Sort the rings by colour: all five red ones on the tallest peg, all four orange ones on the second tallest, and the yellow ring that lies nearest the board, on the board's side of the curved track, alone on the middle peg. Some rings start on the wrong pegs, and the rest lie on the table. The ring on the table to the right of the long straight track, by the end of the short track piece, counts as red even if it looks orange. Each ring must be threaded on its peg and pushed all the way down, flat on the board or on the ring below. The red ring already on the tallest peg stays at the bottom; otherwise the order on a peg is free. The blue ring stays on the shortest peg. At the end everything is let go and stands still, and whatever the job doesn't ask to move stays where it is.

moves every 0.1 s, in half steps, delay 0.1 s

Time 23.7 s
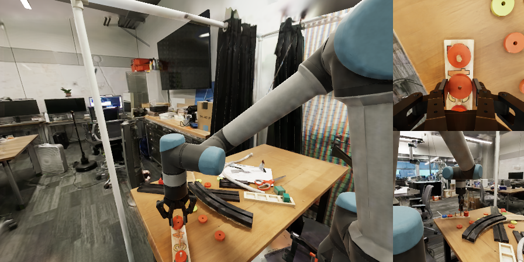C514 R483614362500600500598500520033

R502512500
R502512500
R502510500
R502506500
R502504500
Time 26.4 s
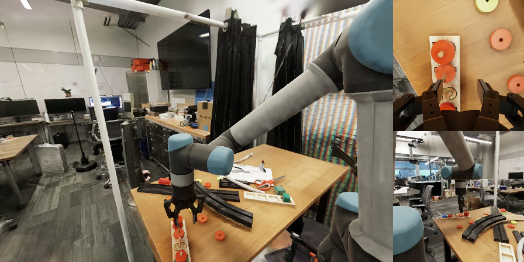C514 R495612362501600499598499519048

R639506500
R624516499
R576530501
R539534500
R506526501
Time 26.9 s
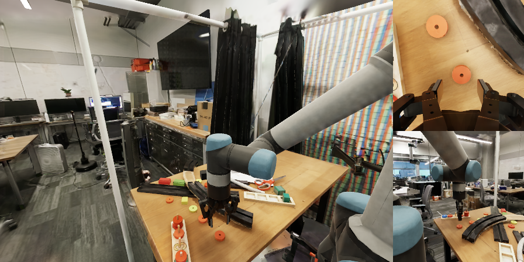C514 R519617362501600499598499519048

R504518501
R500506502
hold
hold
hold
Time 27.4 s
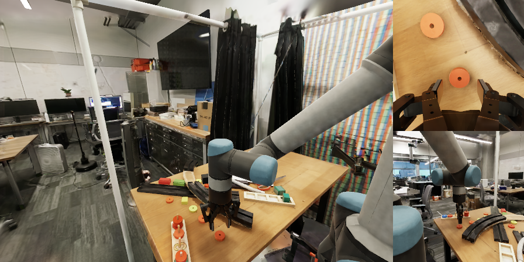C514 R520619362501600500598499519048

R500514500
R500530498
R500542498
R500542500
R500530500
R500520500
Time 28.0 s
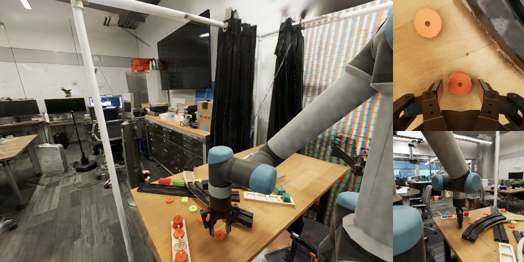C514 R520627362501600500598500519048

R500508498
R500504498
hold
hold
R500500500500500500481
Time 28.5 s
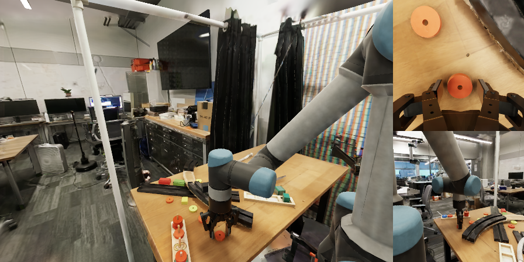C514 R519628362501600500598500519048

R500500500500500500481
R500498500500500500472
R500498500500500500487
R500492500500500500487
R500488500500500502487
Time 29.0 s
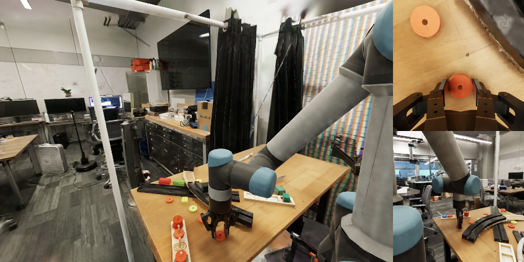C514 R520628362501600499598499519033

R498472500
R498460500
R492438502
R486426503
R444434503
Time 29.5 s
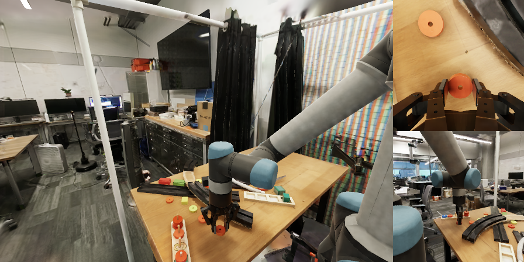C514 R519618362500600499598500519033

R406454501
R373480499
R369492500
R384500501
R402500499
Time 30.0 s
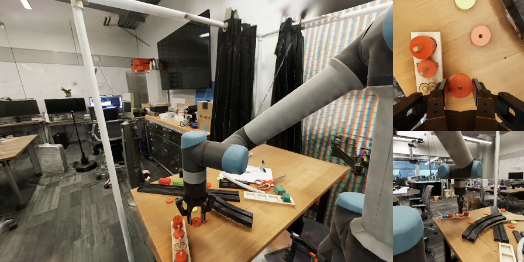C514 R494612362500600500598500519033

R434504499
R455506499
R480508500
R486506501
R494504501
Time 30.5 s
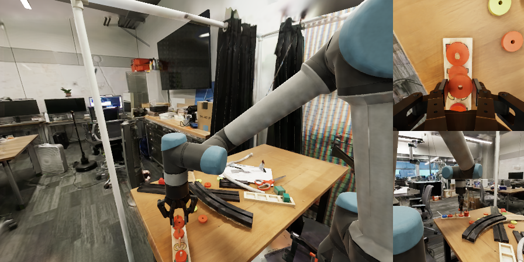C514 R484614362500600500598500519033

R496502501
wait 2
R498502500
R498504502
R498508502
R500510500
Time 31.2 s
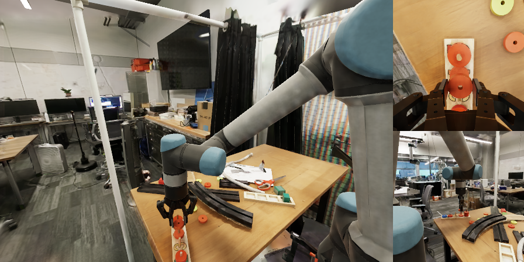C514 R484614362500600500598500519033

R500512500
R502512500
R500508500
R502504500
hold
